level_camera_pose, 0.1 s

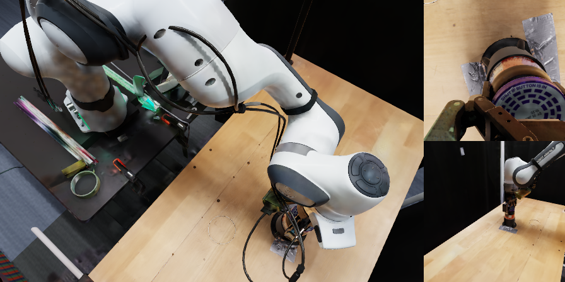R 231 715 150, -2 100 1, 66 0 75, 71. Camera 807, 1 88 47, 100 -1 0
R558679288498600501566500575071

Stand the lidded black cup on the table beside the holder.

R558672287500600500567500574031
